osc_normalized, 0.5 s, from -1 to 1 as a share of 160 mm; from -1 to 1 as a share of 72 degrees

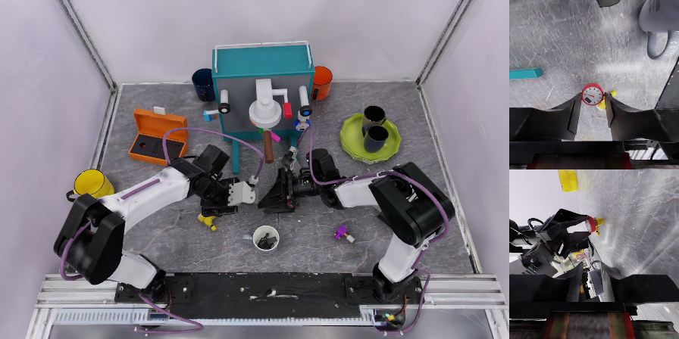R 211 6 85, -1 94 -34, 0 -34 -94, 37. L 222 132 61, 7 -38 -92, -100 3 -9, 45. Camera -162 11 952, 49 3 -87, 1 -100 -2

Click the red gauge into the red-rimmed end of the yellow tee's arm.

[0.000, 0.000, 0.000, 0.000, 0.000, 0.000, 0.11, 0.049, 0.045, -0.026, -0.015, 0.073, 0.007, 1.00]
